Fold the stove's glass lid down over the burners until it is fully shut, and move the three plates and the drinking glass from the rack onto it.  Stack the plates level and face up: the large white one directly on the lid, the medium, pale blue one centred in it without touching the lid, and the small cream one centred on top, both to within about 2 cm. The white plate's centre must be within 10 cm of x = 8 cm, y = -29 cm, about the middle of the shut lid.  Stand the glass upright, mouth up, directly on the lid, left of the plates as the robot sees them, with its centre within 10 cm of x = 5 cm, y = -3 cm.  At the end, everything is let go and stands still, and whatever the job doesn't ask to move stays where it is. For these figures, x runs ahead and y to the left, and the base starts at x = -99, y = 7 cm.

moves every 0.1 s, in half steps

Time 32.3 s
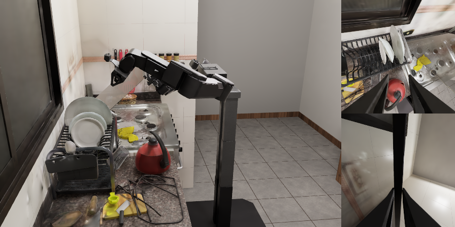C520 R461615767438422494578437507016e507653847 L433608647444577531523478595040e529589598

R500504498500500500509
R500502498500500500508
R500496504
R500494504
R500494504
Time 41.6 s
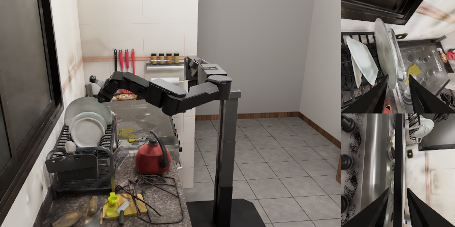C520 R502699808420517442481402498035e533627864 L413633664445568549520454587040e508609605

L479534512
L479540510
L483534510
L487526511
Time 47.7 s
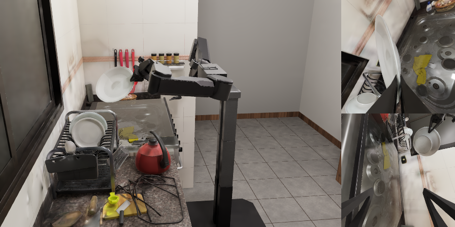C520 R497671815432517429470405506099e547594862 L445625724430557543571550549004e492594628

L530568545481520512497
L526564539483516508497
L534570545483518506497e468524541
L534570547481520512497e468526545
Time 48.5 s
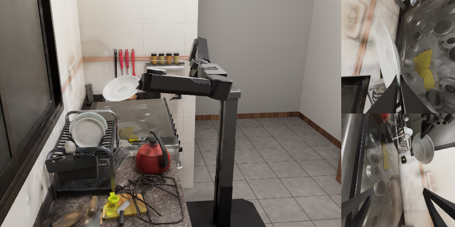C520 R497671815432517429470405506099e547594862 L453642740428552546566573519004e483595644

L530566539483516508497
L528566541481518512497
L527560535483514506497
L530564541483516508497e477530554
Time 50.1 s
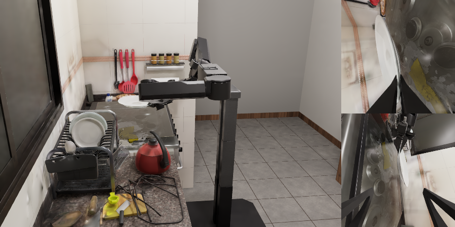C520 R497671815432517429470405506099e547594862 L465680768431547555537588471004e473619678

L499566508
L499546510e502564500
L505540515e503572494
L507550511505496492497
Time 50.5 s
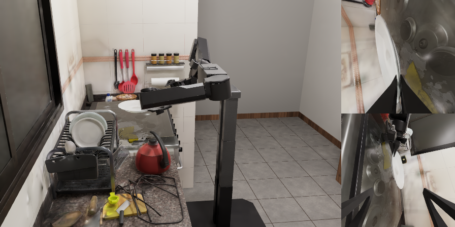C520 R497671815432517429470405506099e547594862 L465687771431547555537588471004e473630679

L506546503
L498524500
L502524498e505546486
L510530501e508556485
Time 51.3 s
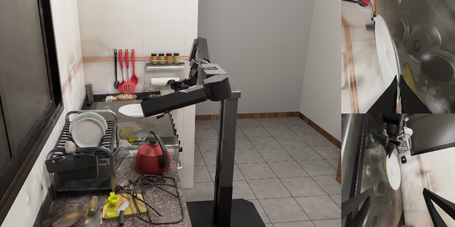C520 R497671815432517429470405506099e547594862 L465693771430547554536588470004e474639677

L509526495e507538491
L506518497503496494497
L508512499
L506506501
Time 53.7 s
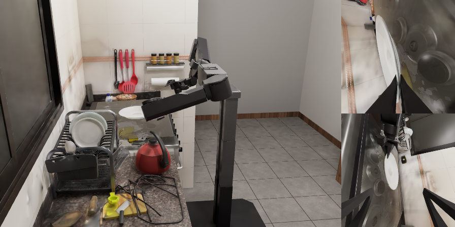C520 R497671815432517429470405506099e547594862 L465695771430548554538588471011e475643676

L498498502500500500512
hold
L515492489
L528484477
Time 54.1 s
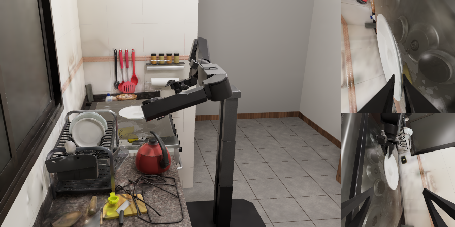C520 R497671815432517429470405506099e547594862 L466694770430547553538588472017e475643675

L543474468e501502466
L548470464e502504462
L529458455509496491509
L509444447515494485509
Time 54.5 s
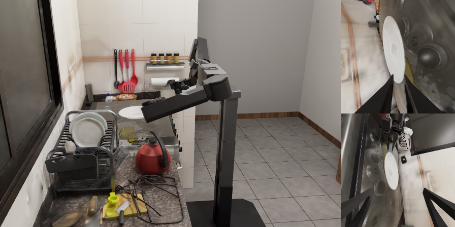C520 R497671815432517429470405506099e547594862 L471686763430547553541588476023e475642667

L483436428518488480506
L467424421520484482500
L465416422524484484500
L471420425524486482500
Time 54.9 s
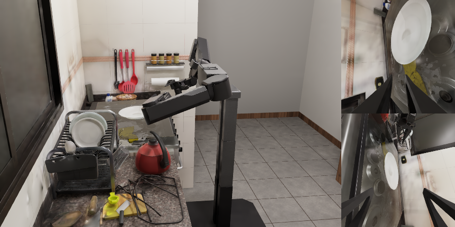C520 R497671815432517429470405506099e547594862 L464673748430550552555583495026e478636648

L469420423522484482500
L465416422522484484500e539476405
L467416424524484484500e543480410
L467420422524482482500
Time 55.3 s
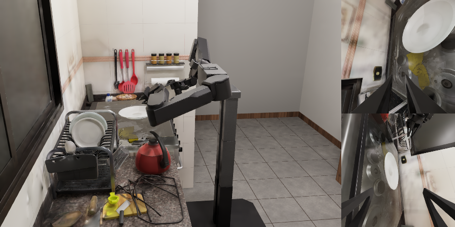C520 R497671815432517429470405506099e547594862 L456658732431552551566573515026e485631630

L467424422524482482500
L463420422524482484500
L464434418524482484500
L460442416524478482500
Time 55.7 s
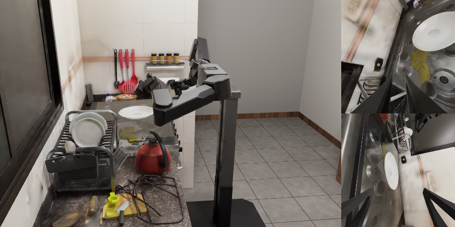C520 R497671815432517429470405506099e547594862 L451644718432552552573559535026e495625616

L458458420522478480500
L457462426522480484500e542508460
L469476445515484487500e529512473
L469484443517482486500
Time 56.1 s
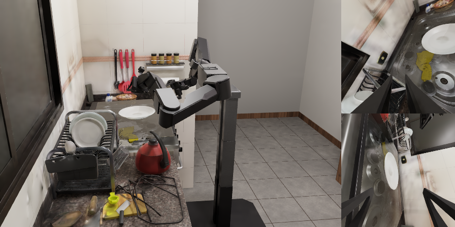C520 R497671815432517429470405506099e547594862 L444634706431551551572546551026e503625608

L472498439522482478500
L473500445516484483500
L472498441516482483500
L474500441522484478500
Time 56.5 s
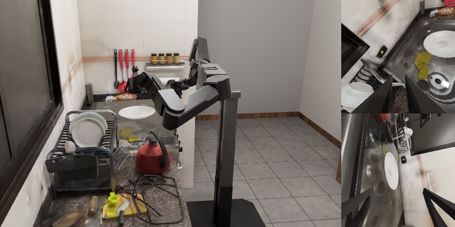C520 R497671815432517429470405506099e547594862 L441633696433554551572530563026e508626604

L475502449515486485500
L472508439515482485500
L476510441522482478500
L469514425525478474500
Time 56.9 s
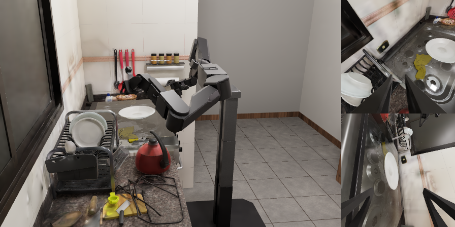C520 R497671815432517429470405506099e547594862 L437632686434555551567512573026e512628601

L464514416526474476500e530528483
L467518421526476476500e528530485
L471524427529478475500
L469522423527476474500
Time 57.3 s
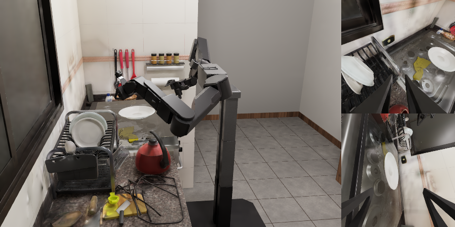C520 R497671815432517429470405506099e547594862 L431634672435555552555488583026e518631598

L470524419527476474500
L471526421527478474500
L471526421525476474500
L469524421526476476500
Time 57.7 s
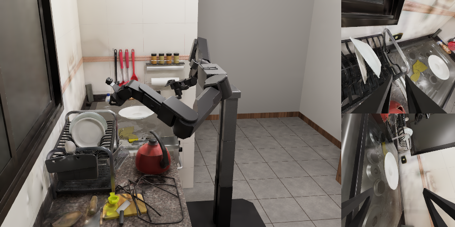C520 R497671815432517429470405506099e547594862 L426637659436557552539465585026e521633596

L471524425526478476500e508522499
L481522446516484483500e504520500
L482520458517486486500
L483520466518490484500
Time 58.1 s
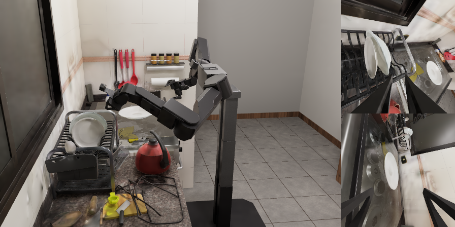C520 R497671815432517429470405506099e547594862 L423639649437557552525451584026e522635596

L478522458518486484500
L484518476513492489500
L484520498509498495500
L481526510507498495500
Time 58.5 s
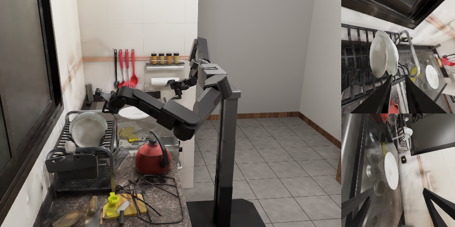C520 R497671815432517429470405506099e547594862 L420641643437558552517445582026e522636596

L481528512507498493500
L485526509507500495500
L485524505505500494500
L485526505505498494500
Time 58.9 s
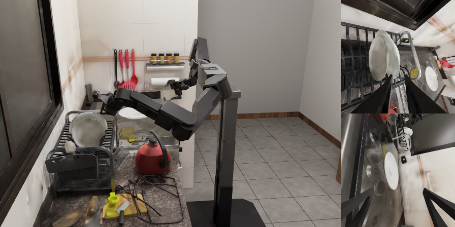C520 R497671815432517429470405506099e547594862 L417642643437557552515443581026e520637597

L485524509507500495500
L487522511507500495500
L491522507504500496500
L497518510
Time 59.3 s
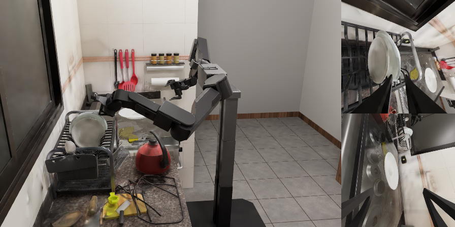C520 R497671815432517429470405506099e547594862 L415644644437557552513441580026e518637598

L497516508
L497514508
L497512508
L499512508
L499510506
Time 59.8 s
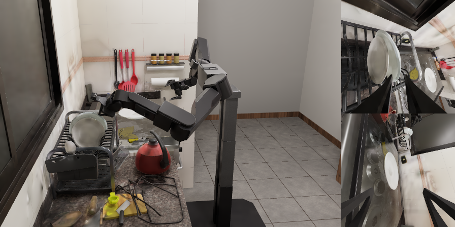C520 R497671815432517429470405506099e547594862 L415644644437557553513441579026e518638598

L500510504
L500508502
L500506502
L500504500
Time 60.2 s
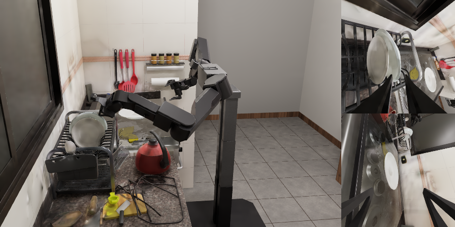C520 R497671815432517429470405506099e547594862 L415645644437557553513440579026e518638599

hold
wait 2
L491510511498500500500
L482520522496502500500
L477526530
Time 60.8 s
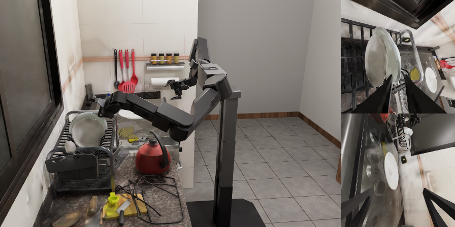C520 R497671815432517429470405506099e547594862 L413648648438558554514441579026e516639600

L476522524
L474520516
L475522514
L481520512
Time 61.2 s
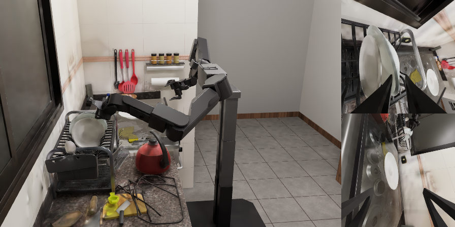C520 R497671815432517429470405506099e547594862 L409652652438558554514441579026e511640603

L485514509
L492508499498498500475
L496506496498498500475
L498502496498498500487
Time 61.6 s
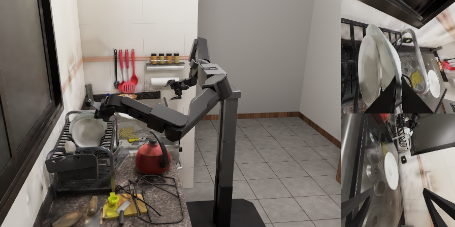C520 R497671815432517429470405506099e547594862 L407653652438558553513441580007e510641604

L500498500498500500494
L500498502498500502494
L500498500498500502494
L500482502
L500466502
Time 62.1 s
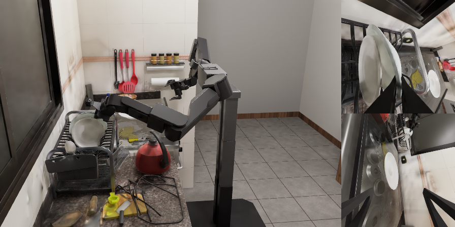C520 R497671815432517429470405506099e547594862 L407653652439559552512441580007e510640604

L500452500
L500436502
L498414502
L496398502501500506495
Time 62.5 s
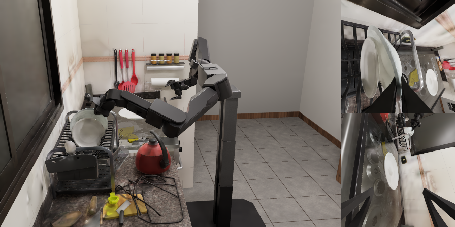C520 R497671815432517429470405506099e547594862 L408646652441562551510442581007e508636605

L496378502501500508495e481462510
L496372504501502508495e479458512
L494376501505500509495
L494380495503498508495
